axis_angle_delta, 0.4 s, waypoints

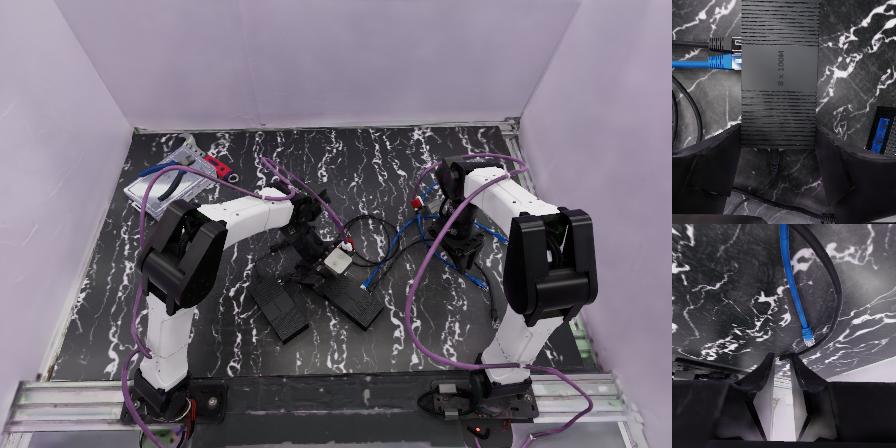R 265 -298 62, -13 -7 -99, 56 -83 -1, 14. L 245 -5 28, -48 -56 -67, -77 64 1, 65. Camera -117 -14 843, 53 -1 -84, -2 -100 0

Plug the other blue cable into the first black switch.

right position: 0.0 -3.0 -0.8; rotation: 0.01 0.01 1.00 15.4
left position: 0.2 0.1 -0.3; rotation: 0.88 -0.48 -0.02 1.5; gripper: 4.0
